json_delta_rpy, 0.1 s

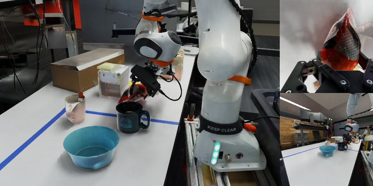R 295 -402 47, 45 -31 -83, 78 -31 54, 80. Camera 161 746 551, 10 -91 -40, -99 -11 0

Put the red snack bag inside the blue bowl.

{"arm": {"position": {"x": -1.7, "y": 3.0, "z": 8.7}, "rotation": {"roll": 0.2, "pitch": 0.7, "yaw": 1.0}, "grip": 0.89}}
